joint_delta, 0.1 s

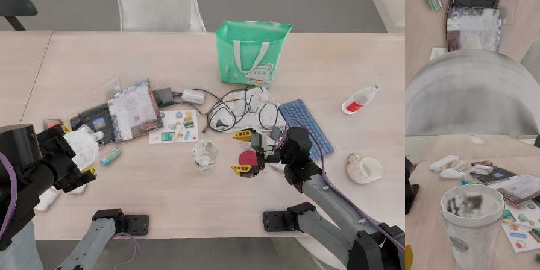R joints 15 62 23 18 -66 -19, 209 -97 190, 13 98 -15, 99 -13 0, 92. L joints 4 57 95 -91 0 -111, 173 319 345, 61 4 -79, 72 40 57, 90. Camera 4 21 850, 37 -2 -93, -3 -100 1

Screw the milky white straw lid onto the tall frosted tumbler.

R536578444658535529501 L500500500500500500493
